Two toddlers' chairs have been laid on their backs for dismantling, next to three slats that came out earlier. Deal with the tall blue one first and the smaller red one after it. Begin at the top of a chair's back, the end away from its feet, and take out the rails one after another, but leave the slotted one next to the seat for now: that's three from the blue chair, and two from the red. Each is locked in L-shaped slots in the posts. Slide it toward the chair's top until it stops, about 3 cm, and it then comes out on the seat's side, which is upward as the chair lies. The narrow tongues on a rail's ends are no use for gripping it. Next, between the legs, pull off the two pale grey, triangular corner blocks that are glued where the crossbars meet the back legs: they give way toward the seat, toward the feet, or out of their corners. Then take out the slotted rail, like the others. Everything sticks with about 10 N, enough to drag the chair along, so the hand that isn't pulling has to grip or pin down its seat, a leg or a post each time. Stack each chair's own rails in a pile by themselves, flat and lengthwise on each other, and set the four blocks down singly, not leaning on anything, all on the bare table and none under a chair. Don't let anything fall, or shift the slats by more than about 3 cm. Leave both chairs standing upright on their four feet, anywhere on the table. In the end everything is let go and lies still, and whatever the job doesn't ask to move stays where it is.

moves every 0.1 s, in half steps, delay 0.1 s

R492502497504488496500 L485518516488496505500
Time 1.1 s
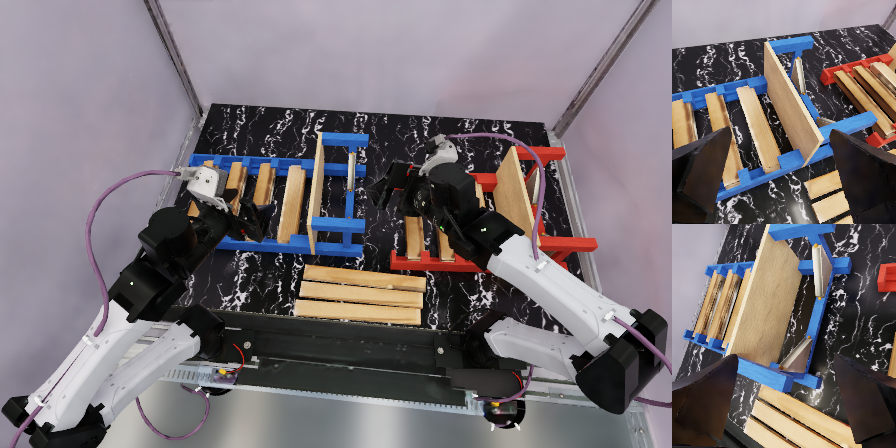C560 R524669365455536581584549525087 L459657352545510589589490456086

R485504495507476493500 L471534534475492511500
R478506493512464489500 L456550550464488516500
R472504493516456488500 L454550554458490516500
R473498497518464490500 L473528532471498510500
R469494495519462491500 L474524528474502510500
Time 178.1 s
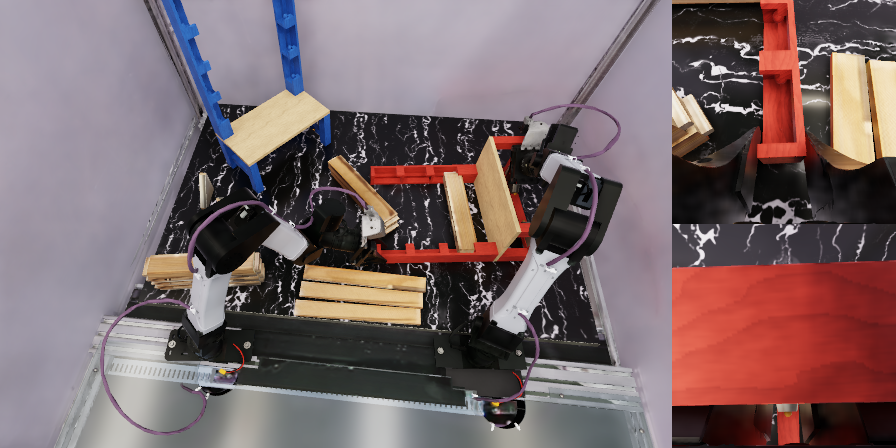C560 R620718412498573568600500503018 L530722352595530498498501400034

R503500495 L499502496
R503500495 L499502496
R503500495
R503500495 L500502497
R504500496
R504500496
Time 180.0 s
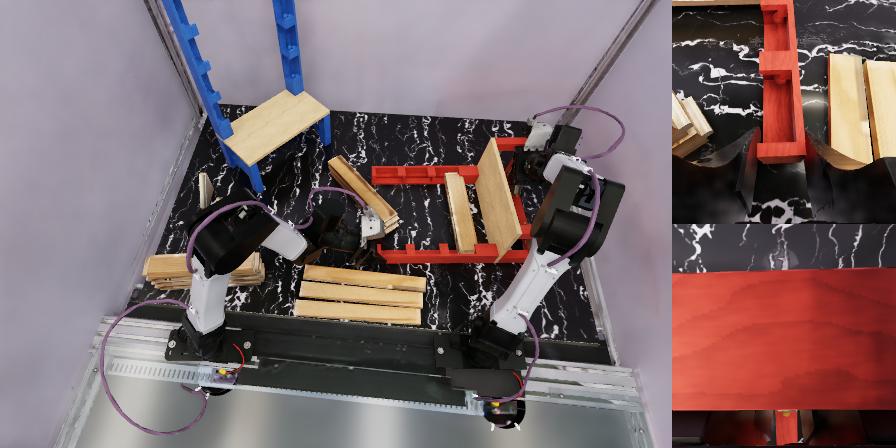C560 R621718411497574567600502502018 L530721352596529497497501400034

R648460510513534454490 L483534481485502510490
R647460511514534455490 L481534479485502510490
R647460511514534455490 L481534479485502510490
R647460511514534455490 L481534479485502510490
R647460511514534455490 L483534481485502510490
R647460511513534454490 L481534479485502510490
R647460511514534455490 L481534479485502510490
R647460511514534455490 L483534481485502510490
R647460511514534455490 L481534479485502510490
R500500500500500500490 L500500500500500500490
hold
R506500500
R510500499
R531498499500506492490 L495510494496500504490
R550494499501510489490 L491518490493502507490
R618480494503522473490 L484528482487502509490
R685466488507534459490 L477538475482504513490
R741448479507546445490 L472544469479504516490
R790432475511556431490 L467552465476504518490
R764430484514552431490 L468550470478502517490
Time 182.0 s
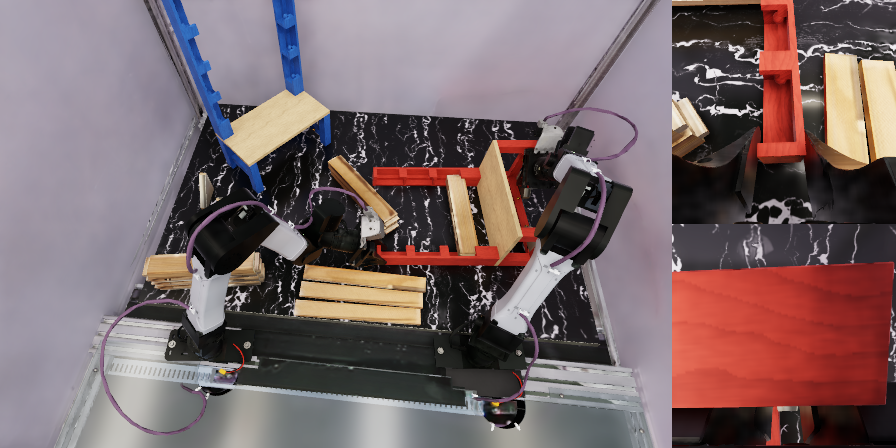C560 R634717406506576565600498494018 L530721351596529495495500400034

R668438506514530447490 L475544474479500516490
R573456534512508462490 L479542476479500516490
R535466549513498472490 L479544476479500516490
R498464552514488485490 L488530487485498510490
R464462550514480498490 L496518496491496505490
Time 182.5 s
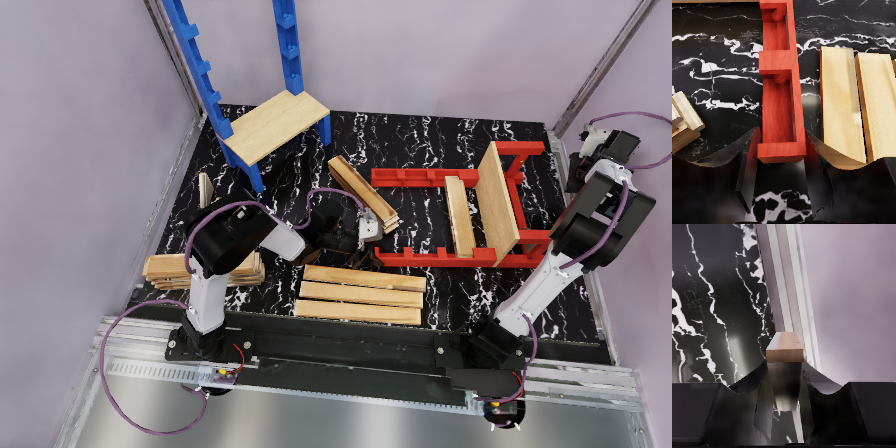C560 R658713399531574560595480476018 L529722350595530495494500400034

R435460550514472509490 L503506503497496503490
R411456550513466518490 L509498510501494499490
R416450548516466521490 L511496512
R426440547517468519490 L510492515503494497490
R459434547521476508490 L510494515503494497490
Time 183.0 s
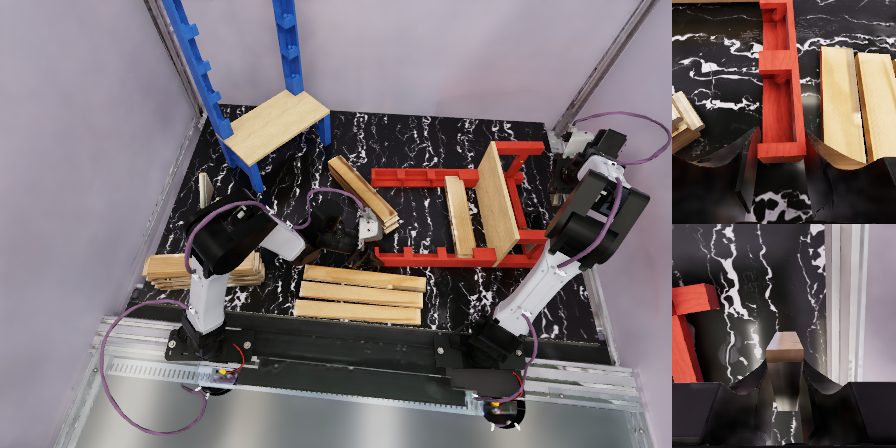C560 R644716400512580559599494488018 L529722350595530495494500400034

R483436544521484500490 L509494516503494497490
R498442542522488494490 L510494515503494497490
R506444543520492490490 L510492515503494497490
R510442545523492487490 L510492515503494497490
R511442546522494486490 L509494516503494497490
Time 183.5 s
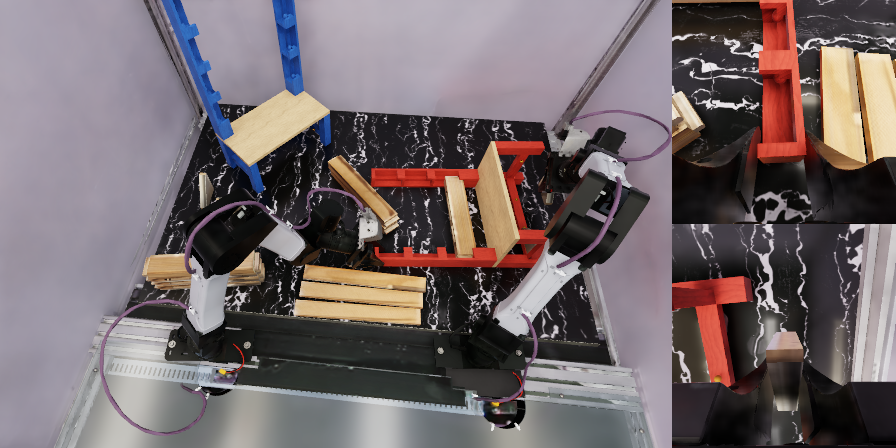C560 R639715400502580560600503493018 L529722350595530495494500400034

R512448543522494486490 L509494516503494497490
R512458538518494487490 L509494516503494497490
R512472529515496490490 L509492516503494497490
R512488516507498493490 L509492516503494497490
R508500506 L508494515503494497490
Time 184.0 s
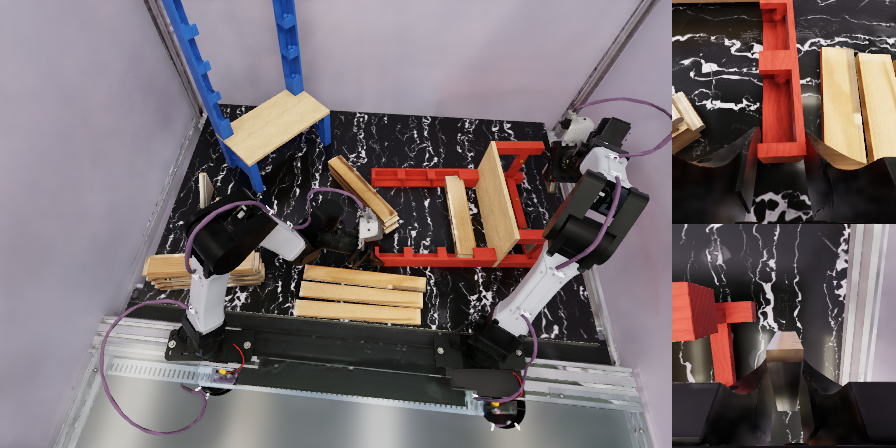C560 R640708406504575567600498497018 L529722350595530495494500400034

R504504502 L506494513
R503506497 L504494510
R502508496 L502494509
R502508496 L501494507
R500508497 L502494506
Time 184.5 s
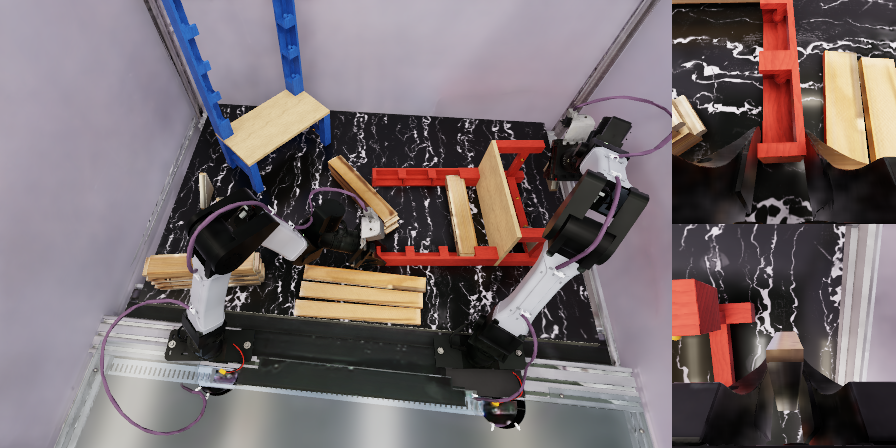C560 R640707407504573568600496497018 L530722351595530496495500400034

R500508497 L501494504
R500508497 L501494504
R500506497 L501494504
R500506497 L501494504
R500506497 L500496503
R500506497 L500496503
R500506497
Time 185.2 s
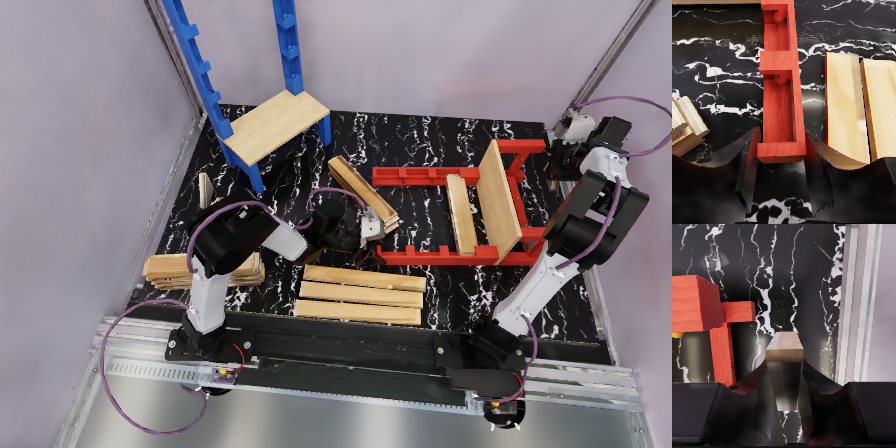C560 R640707407504573568600496497018 L530721351596529496496501400034

R500506497
R507496469497502500490
R512486441496504498490
R511486437
R511476416497504497490
R510472408496502496490
R505476397495502497490
R500484419494500500490
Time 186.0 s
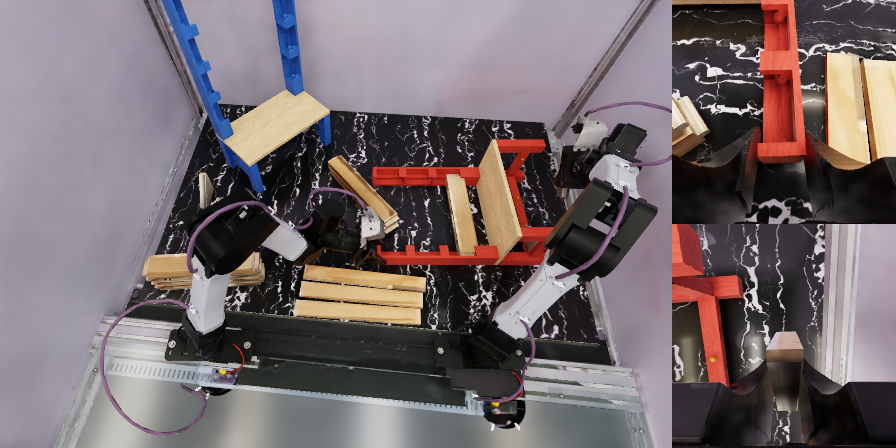C560 R644703396509573567600493494018 L530721351596529497496501400034

R498488419494498500490
R494492415493498501490
R492496398491498502490
R488498417491498502490
R491494417493498501490
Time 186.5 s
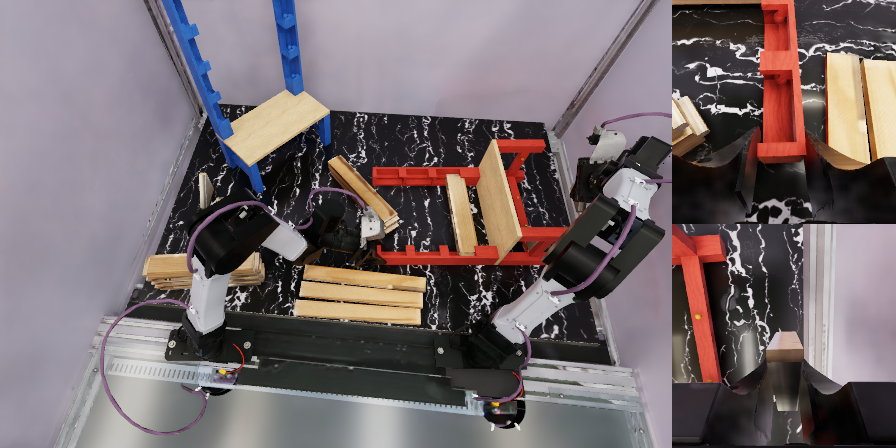C560 R647697382514573566599489492018 L530721351596529497496501400034

R487498416493498501490
R483504400493498504490
R482506417494498505490
R484506415496498504490
R477512416496496504490
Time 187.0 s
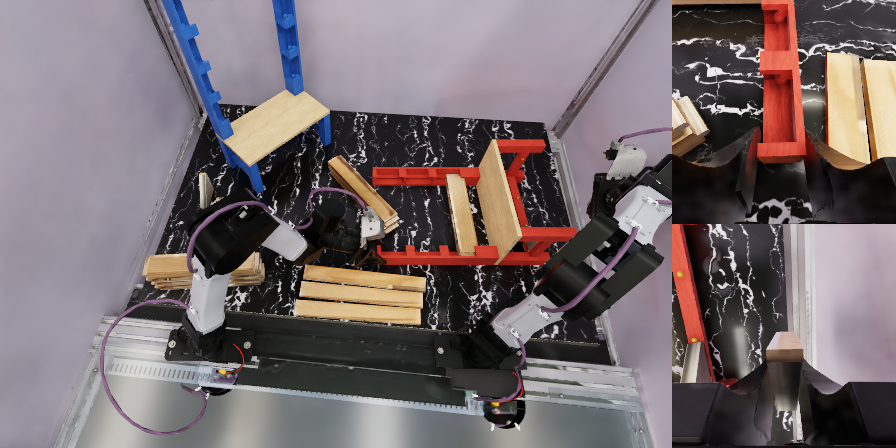C560 R650693368519573565598485489018 L530721351596529497496501400034

R469520402494496505490
R472518420494498505490
R469522423495496507490
R460534425497494508490
R451548409497492511490
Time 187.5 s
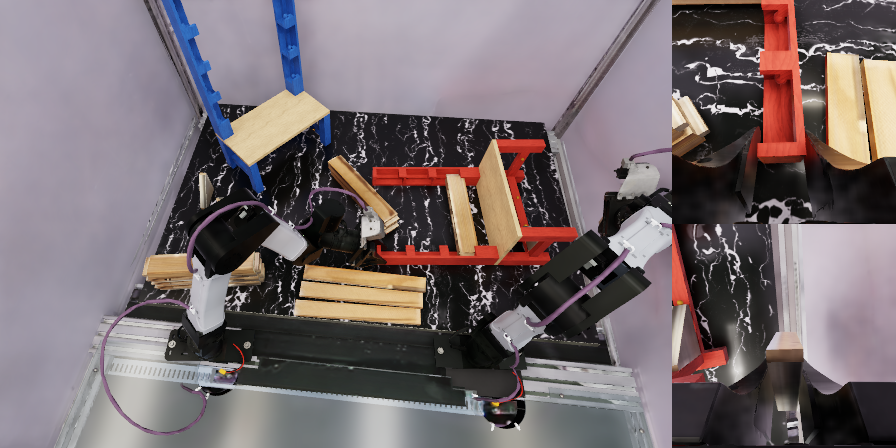C560 R650691354523573565597481487018 L530721351596529497496501400034

R458542425498494513490
R453544435499490514490
R447550443500486516490
R433568431500486521490
R441556443499488520490
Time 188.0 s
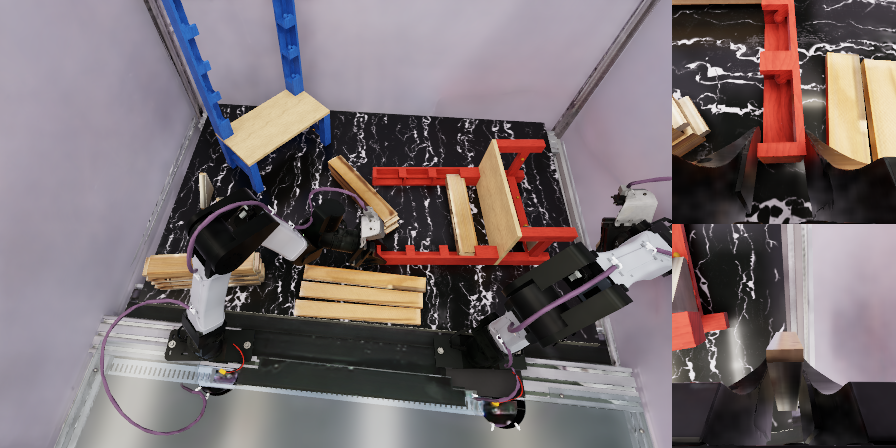C560 R646697341521574564598483489018 L530721351596529497496501400034

R438558451502486520490
R432562459504484520490
R421576450504482526490
R429564459504486523490
R437562471504486523490
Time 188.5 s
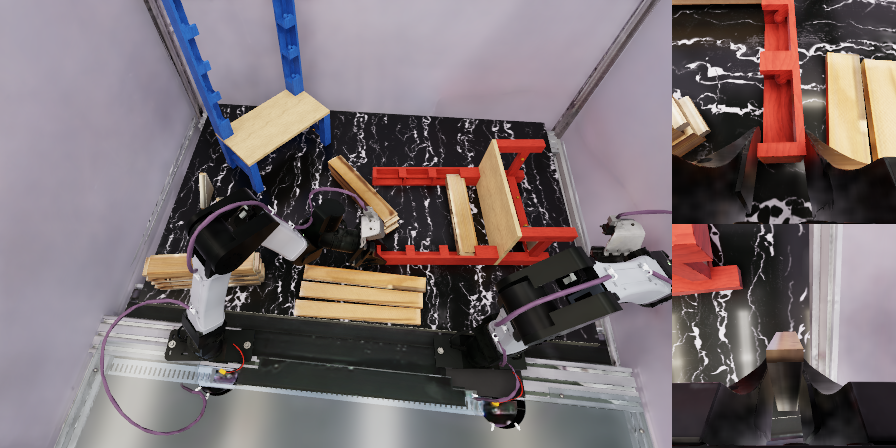C560 R641706329514576564599488492018 L530721351596529497496501400034

R440566484506484522490
R439572485506486524490
R443568487506488524490
R452558494507492520490
R462548502508492515490
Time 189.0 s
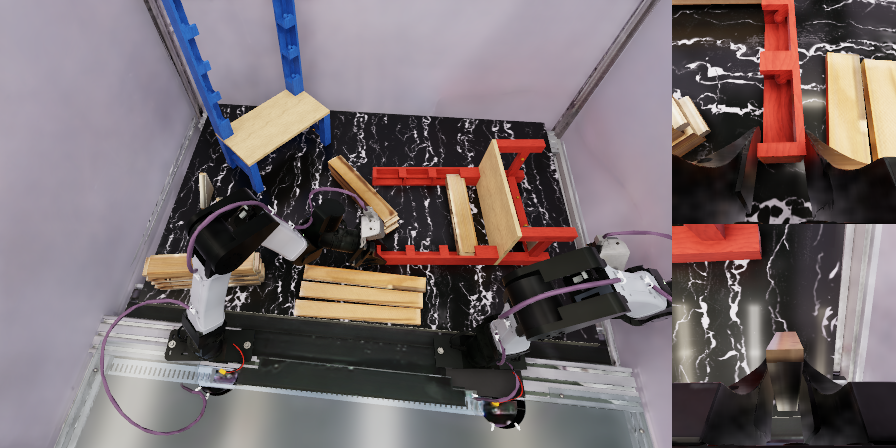C560 R636715324506576564600494498018 L530721351596529497496501400034

R467546505508496515490
R470542505506496513490
R470540505506498513490
R470538505506498513490
R467538505508498515490
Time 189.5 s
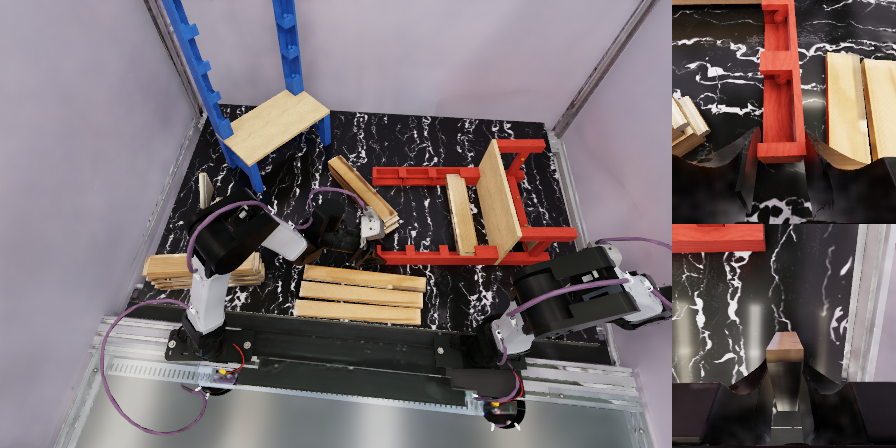C560 R635720324505576564600494500018 L530721351596529497496501400034

R467538505508498515490
R466532504508498515490
R466524504508500515490
R466520504506500516490
R464518505506500516490
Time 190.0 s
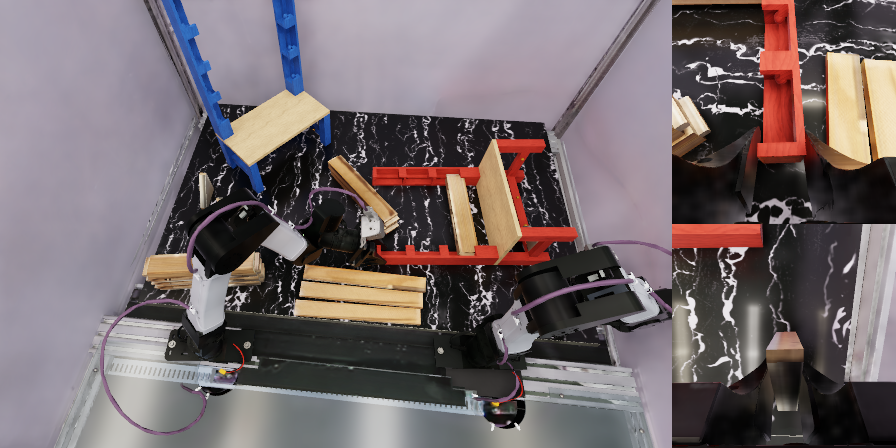C560 R636723324505576565600493500018 L530721351596529497496501400034

R461518505506498516490
R461520505506500516490
R464518502506500516490
R474510501503500513490
R487502501501500507490
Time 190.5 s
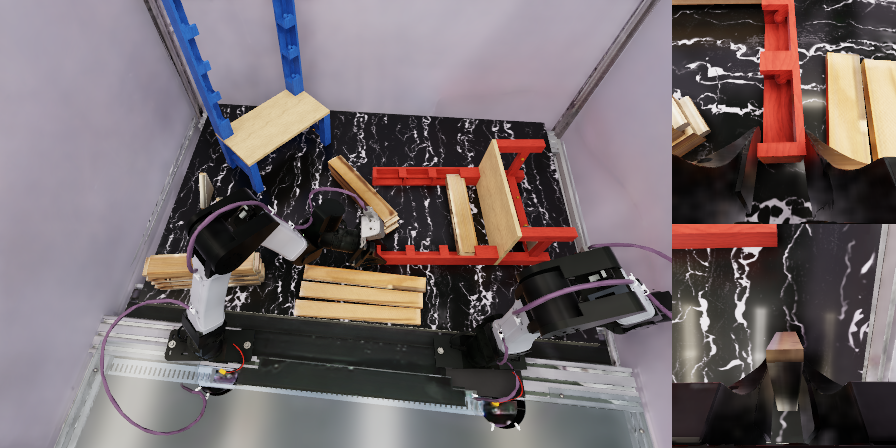C560 R632725325502575566600498500018 L530721351596529497496501400034

R493498501
R494498500
hold
hold
hold
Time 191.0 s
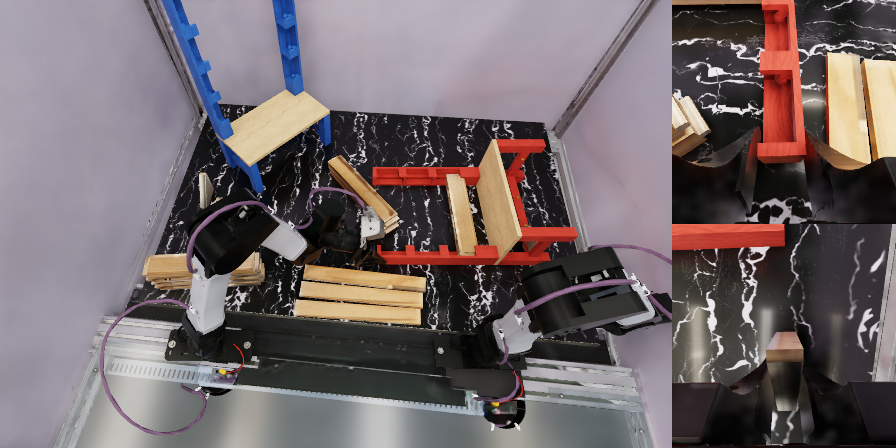C560 R631725325500575567600500500018 L530721351596529497496501400034

hold
R504498499
R506498500
R506498500
R506498500
R506498500
R506498500500500497531
R506498500500500497531
R506498500500500497529
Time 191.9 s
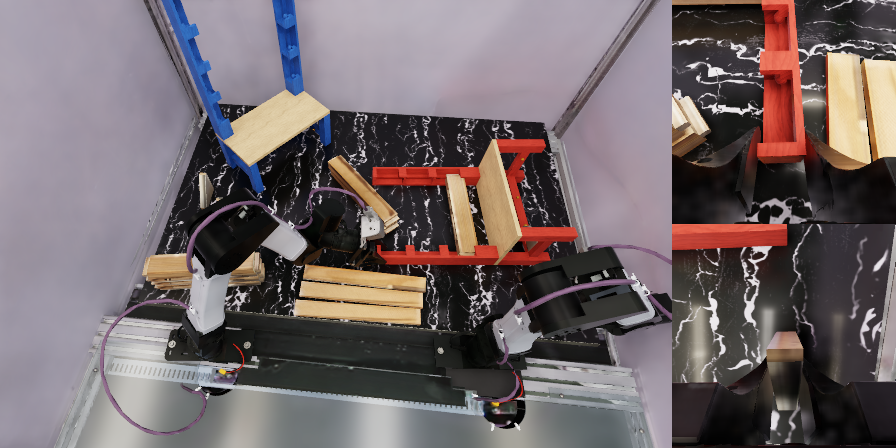C560 R631725325499575567600501500032 L530721351596529497496501400034

R504498499
R504498499
R504498499
R504498502
R505460490
R504420480
R502384472
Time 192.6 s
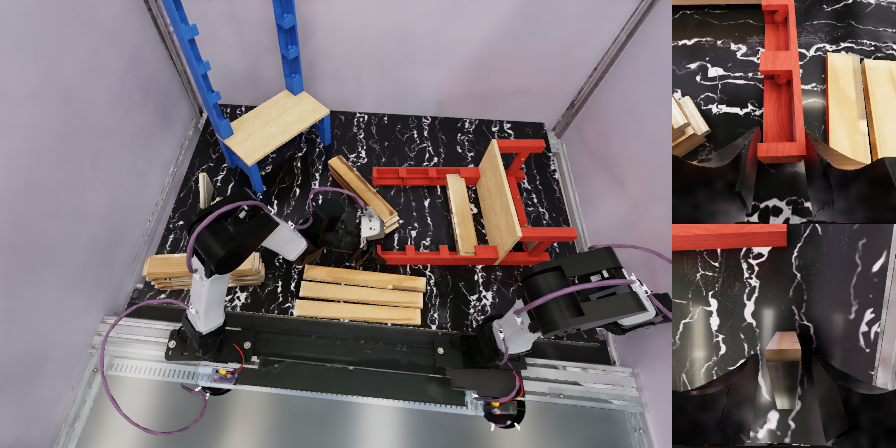C560 R631723324500575567600500500048 L530721351596529497496501400034

R489370467
R467386500484496512500
R453404531469494519500
R451416568455496521500
R457422578446502521500
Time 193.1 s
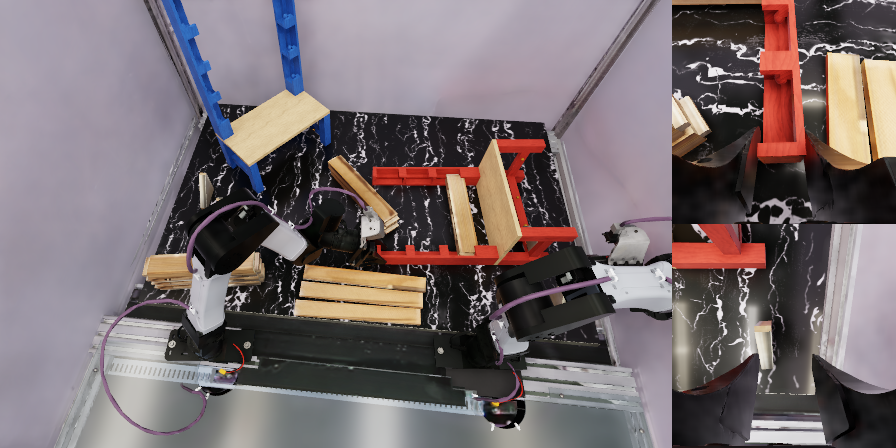C560 R635698326504577564600492504048 L530721351596529497496501400034

R467434577442512519500
R477446577439520519500
R479474567441522515500
R481490557444524509500
R480500547446522505500
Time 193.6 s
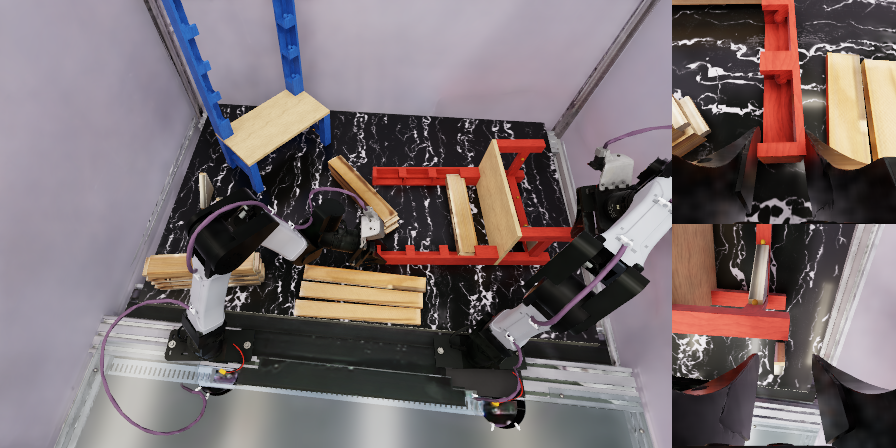C560 R631682349497590543599499511048 L530721351596529497496501400034

R488504519457520503500
R489520523459516499500
R486538523458514498500
R487542536456512496500
R484562539455508495500
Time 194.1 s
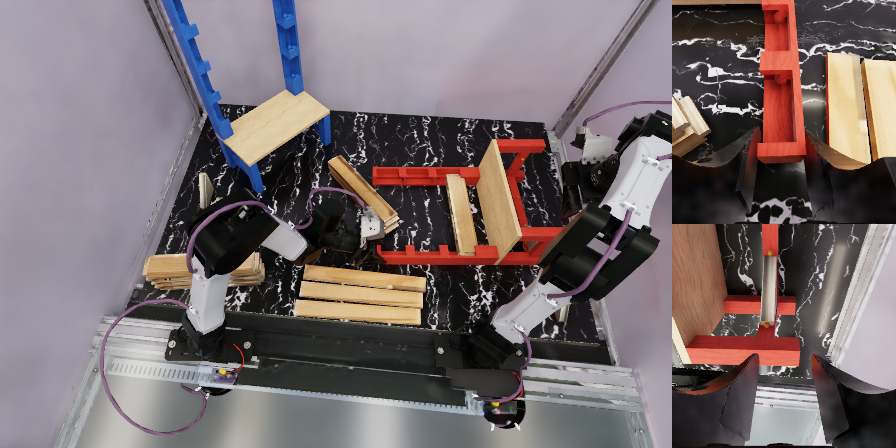C560 R627683360496597524600502505048 L530721351596529497496501400034

R486576523454510493500
R486582515452510492500
R494560505464508492500
R497564497464508489500
R498568489465506488500
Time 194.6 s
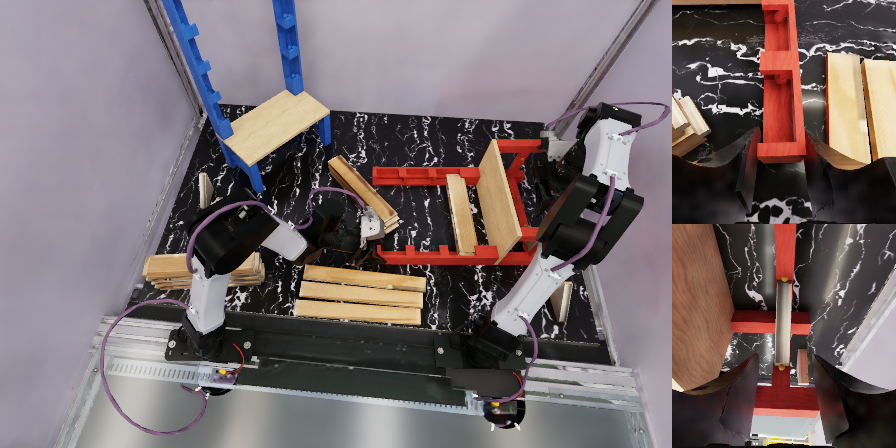C560 R623697368495600503600505504048 L530721351596529497496501400034

R500564484467504487500
R500576476472502490500
R503576468479502492500
R508570461485502492500
R513548472489502491500
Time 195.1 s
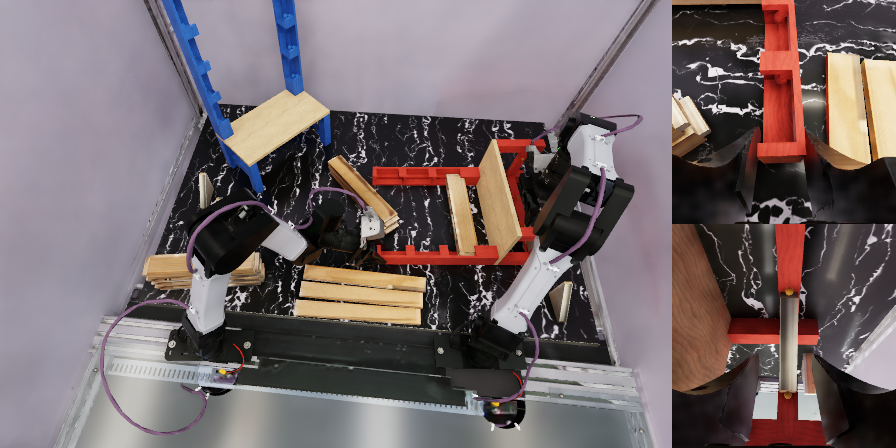C560 R621708366496599491600504502048 L530721351596529497496501400034

R515536478494502490500
R517528480495500488500
R513530472494500490500
R513526470492500491500
R514518474494500490500
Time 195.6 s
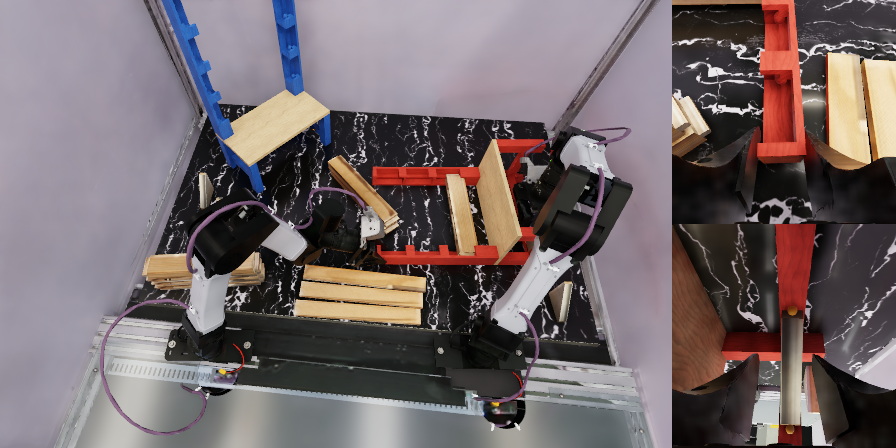C560 R620715365496599490600505502048 L530721351596529497496501400034

R516514475495500488500
R514514474494500490500
R513512472494500490500
R514506474494500490500
R513502475494500490500
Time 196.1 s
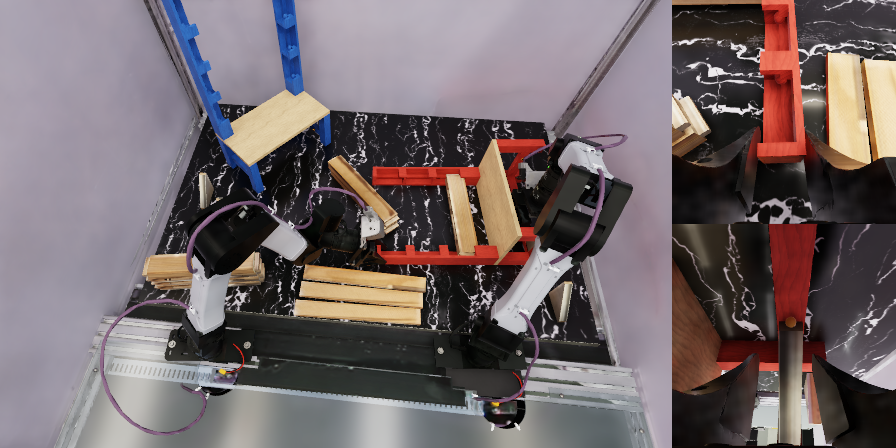C560 R620719364496599490600504501048 L530721351596529497496501400034

R513498478494498490500
R513496478494498490500
R511496477492498491500
R510496475492498491500
R510496478493500493500
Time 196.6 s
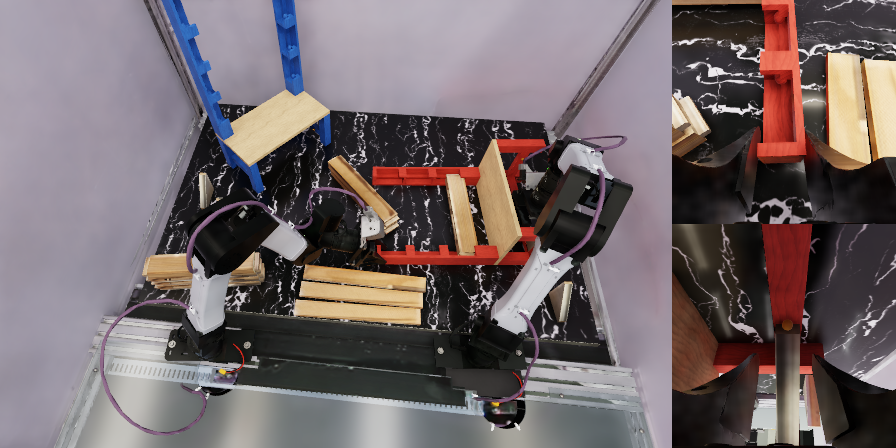C560 R621719363497599490600503501048 L530721351596529497496501400034

R508496485495500494500
R506498492
R502500496
hold
hold
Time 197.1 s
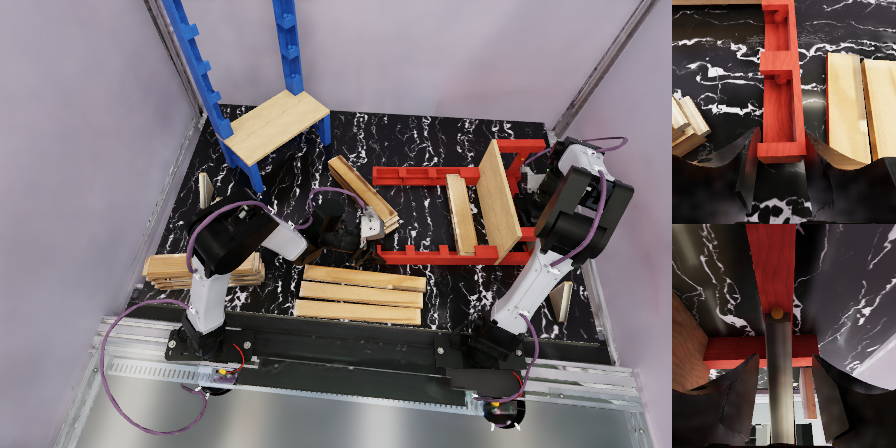C560 R623718361501599488600499501048 L530721351596529497496501400034

hold
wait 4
R497502500500500503460
R499502501501500501460
R499502501501500501464
R504500499499498499483
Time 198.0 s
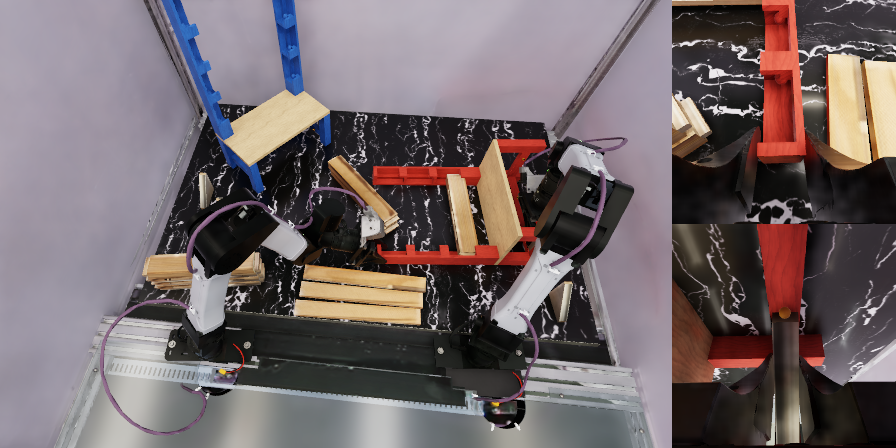C560 R622718361499599487600501501018 L530721351596529497496501400034

R503500500499498499483
R504500499499498499483
R506500500
R503500500
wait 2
R520500504500498494490 L494508500497498503490
R535500506502498487490 L489516499494498505490
R587492514504498472490 L483524499492496509490
R640486522507498454490 L476530500489494512490
R684472526509500438490 L470538500488494513490
R725460530510502421490 L463548498485492516490
R714458530510502421490 L461558495483492520490
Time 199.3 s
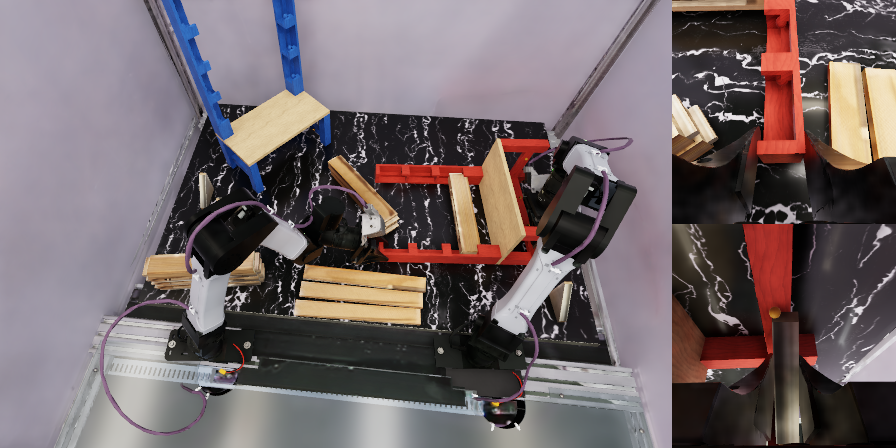C560 R629718361505599488600495501018 L531719352596527497497502400035

R651462526509504441490 L464558492485494519490
R567480521503500470490 L470554487485496519490
R521496527502498487490 L470552487485496516490
R482490534502498506490 L478542485488498513490
R452480543501498523490 L487530485492500509490
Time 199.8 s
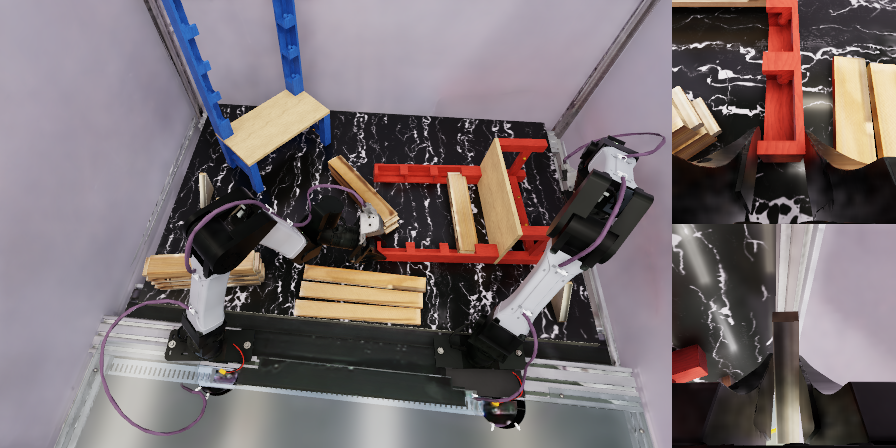C560 R652713361533594489594467500018 L530720353596528498498502400034

R424470547501498537490 L495522486494502505490
R400470541499500549490 L502514485497502503490
R395480526495504555490 L502512485
R399488515493506555490 L505510485499504501490
R422498505493506544490 L504510486
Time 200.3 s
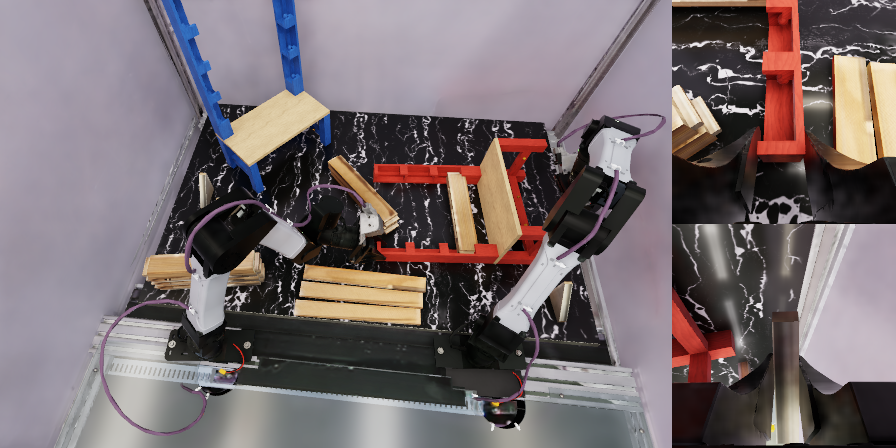C560 R645707369519598491598482504018 L530720353596528498498502400034

R439502501495508531490 L504510486
R455502500497508521490 L504510486
R466502506500508516490 L502510485
R471502512502508511490 L504510483
R474502513502506511490 L502510487
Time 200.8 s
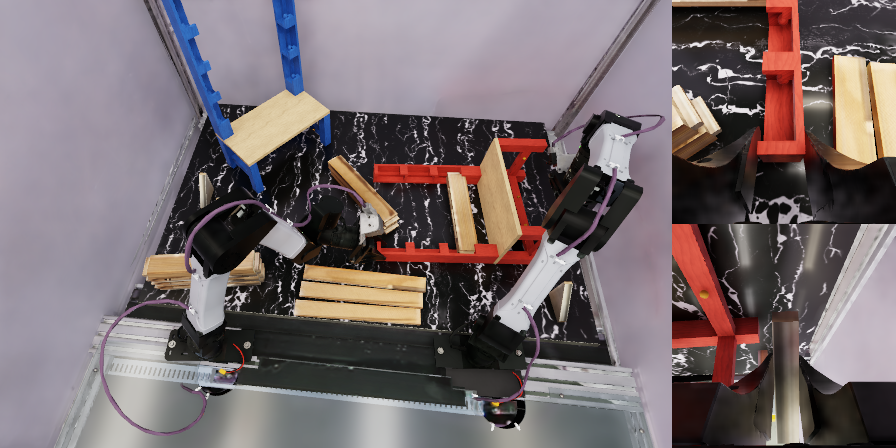C560 R639706367507599487600494504018 L530720353596528498498502400034

R478502511502506509490 L501510489
R484502509501504507490 L500510492
R490502504 L500508492
L499508493
L499508493
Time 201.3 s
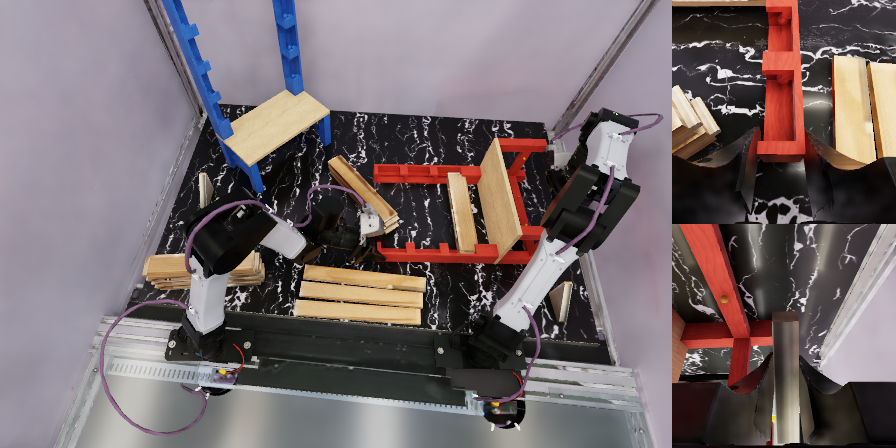C560 R636707369502599487600498501018 L530720353596529498498502400034

L499508493
L499508496
L499506496
L499506496
L499506496
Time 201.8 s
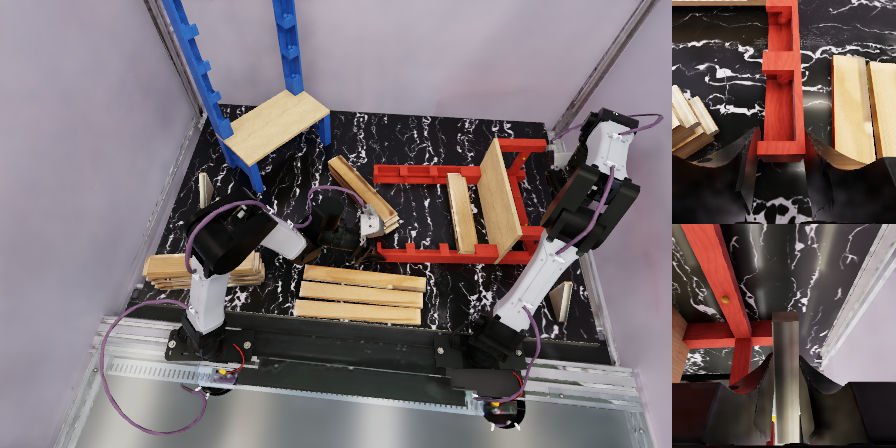C560 R636707369502599487600498500018 L530720353596529499498502400034

L499506496
L499504496
L499502496
L499502496
L499502496
L499502496
L499502496
L499502496
L499502496
L499502496
L499502496
hold
R483470505507498496490
R463440509514496495490
R433406509522494494490
R409374506527494492490
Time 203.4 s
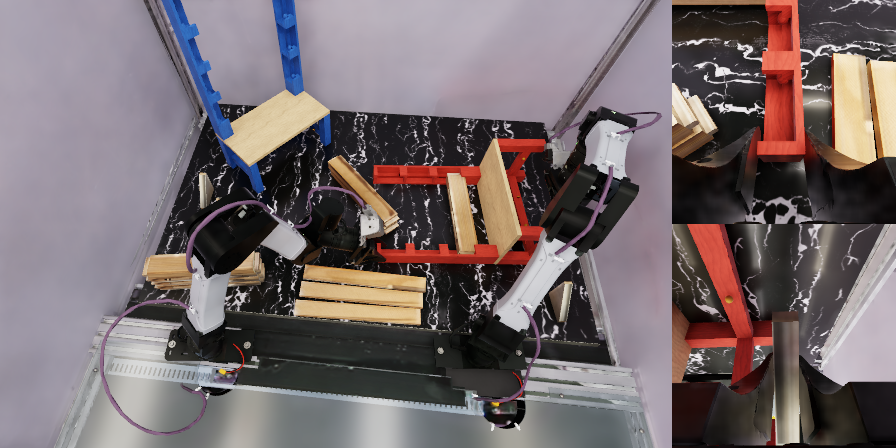C560 R634705370503599489600497502018 L530721353596529498498502400034

R387366488527496492490
R378376472524498494490
R388412452517500498490
R403440445511502501490
R417460443507504502490
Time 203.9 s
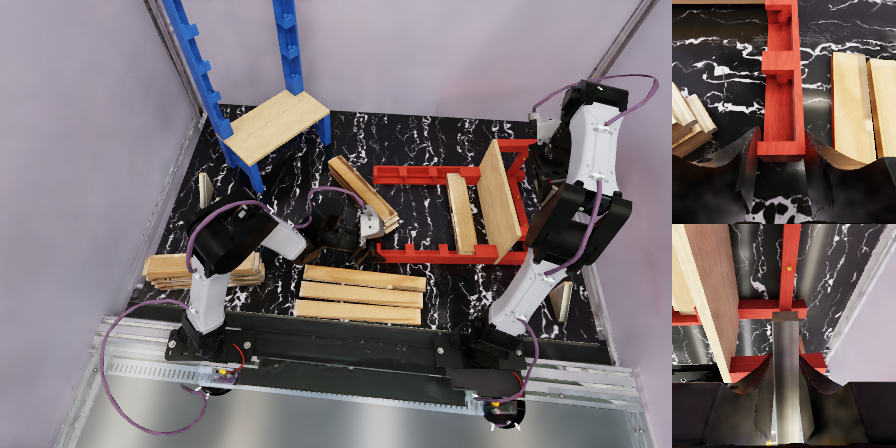C560 R614682369509599508599490509018 L530721353596529498498502400034

R442476455504506502490
R442486453501504501490
R438494445
R430498434499502501490
R444494446
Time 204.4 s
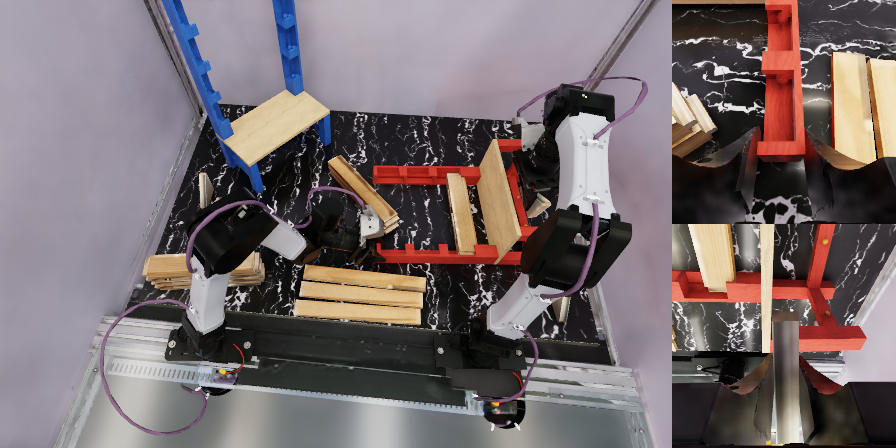C560 R602678360509599509599490511018 L530721353596529498498502400034

R448504445501504501490
R451522442497506503490
R443540433490504504490
R456532453494504502490
R461538459497506503490
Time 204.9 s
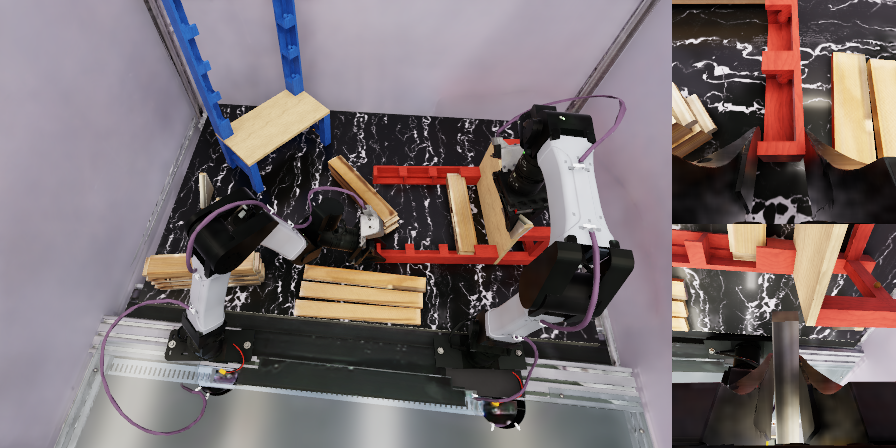C560 R591680348507600505599492514018 L530721353596529498498502400034

R464548460497506503490
R459562451496506504490
R465548464498504504490
R468552470500506503490
R468558470498506504490
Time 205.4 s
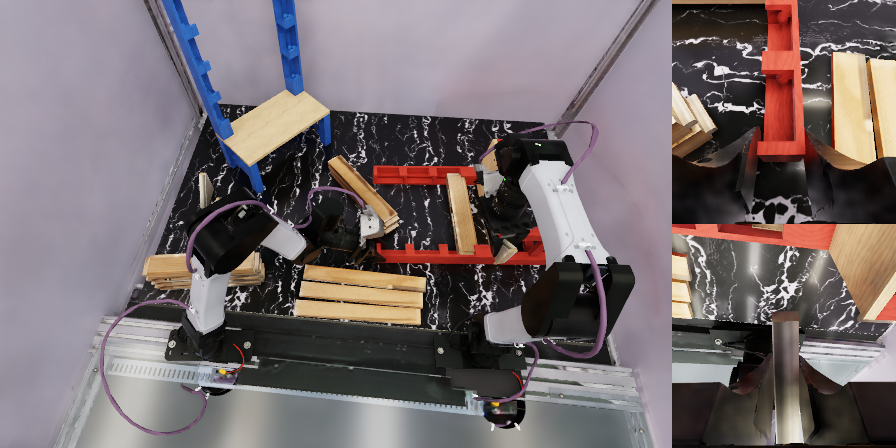C560 R584688338506600499599494515018 L530721353596529498498502400034

R463574461496504504490
R469560468497504505490
R470560473498504504490
R472566474498506504490
R467580465496504504490
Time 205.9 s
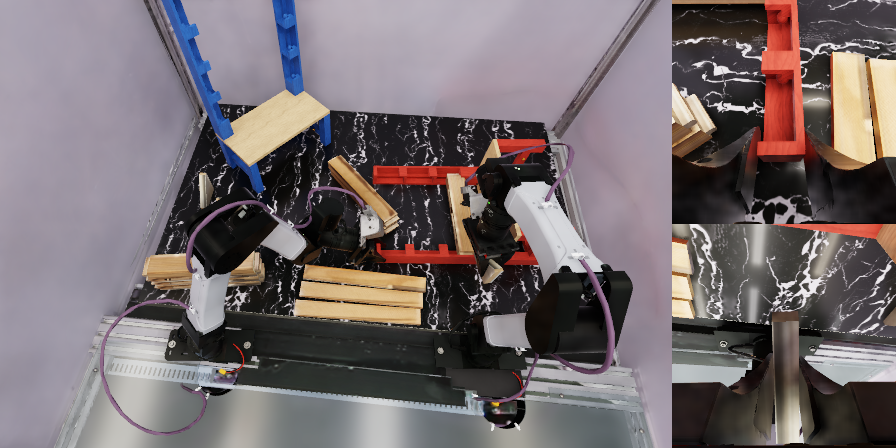C560 R579699331504600493599497516018 L530721352596529498497502400034

R472566471496504504490
R476566482498504504490
R481566490500506506490
R484572488498506504490
R485562489497504505490
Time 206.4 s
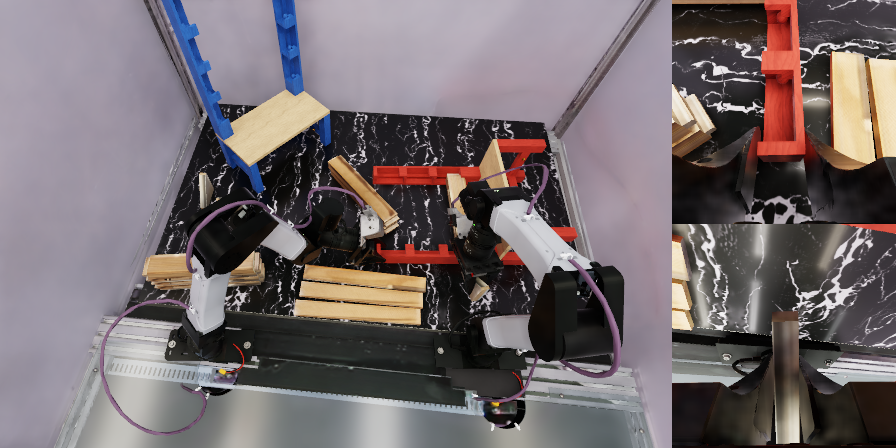C560 R575711325503599489598499517018 L530721352596529498497501400034

R489554497
R490548501
R493544501
R493538498
R495534497
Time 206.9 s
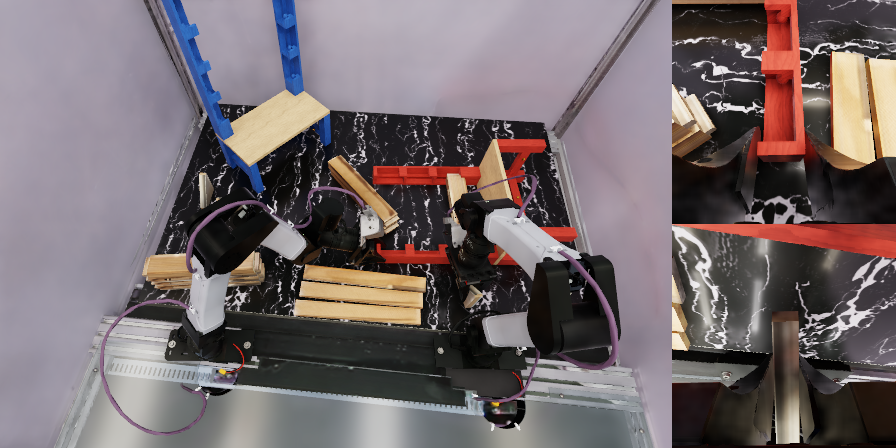C560 R574719324501599488598501517018 L530721352596529498497501400034

R496532496
R496530496
R496530493
R496526493
R498520491
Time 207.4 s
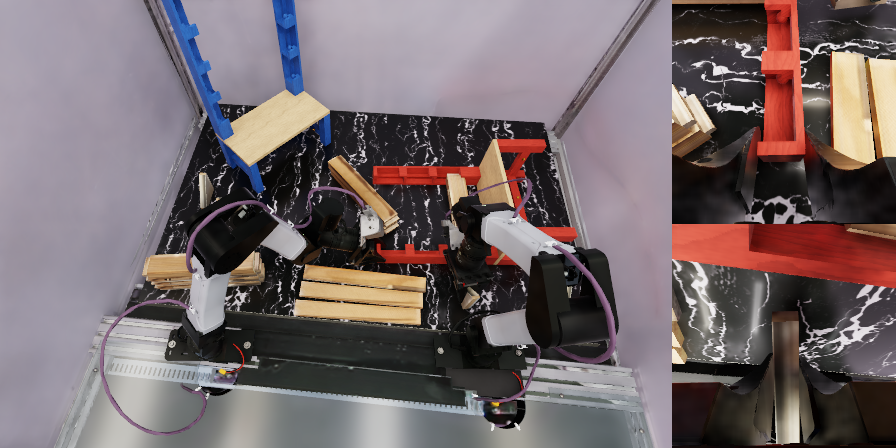C560 R574723325501599489598501517018 L530721352596529498497501400034

R498514491
R496512490
R498512489
R498512489
R498510489
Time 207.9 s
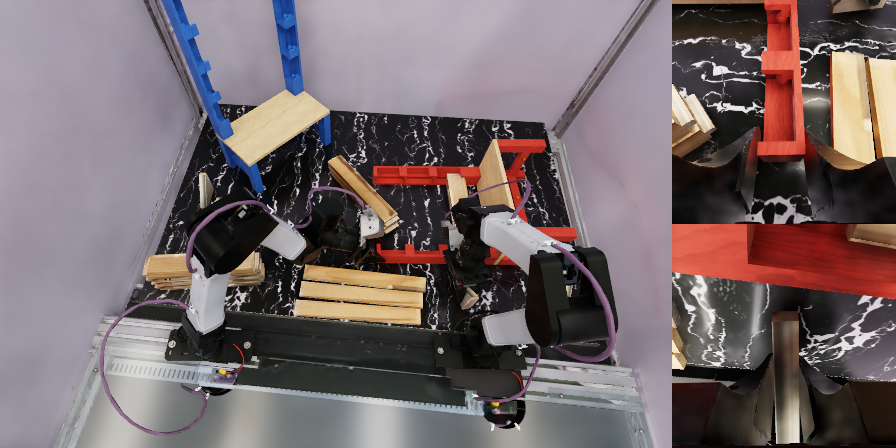C560 R574724325501599489599501517018 L530721352596529498497501400034

R498504494
hold
hold
hold
hold
